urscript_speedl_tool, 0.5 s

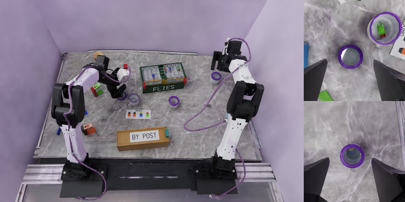R 412 845 718, 10 76 65, 99 1 -16, 80. L -156 892 594, 61 76 20, 32 -1 -95, 84. Camera 965, 2 86 51, 100 -2 0

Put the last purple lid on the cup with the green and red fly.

speedl(in_tool([0.001, 0.000, -0.003, 0.00, 0.00, 0.00]), a=5) # right
rq_move(22) # right
speedl(in_tool([-0.035, -0.006, 0.038, 0.01, 0.00, 0.00]), a=5) # left
rq_move(11) # left
